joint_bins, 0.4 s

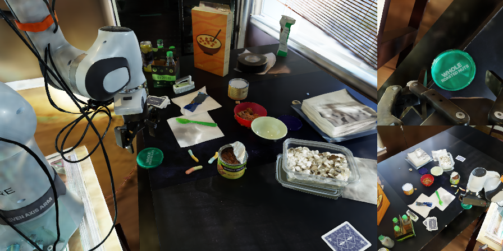R joints 30 -3 -12 -173 -11 168 99, 278 104 60, -1 -1 -100, 94 35 -1, 88. Camera 148 -411 553, 39 66 -64, 85 -53 -3

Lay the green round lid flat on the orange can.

127 128 129 128 126 128 130 255
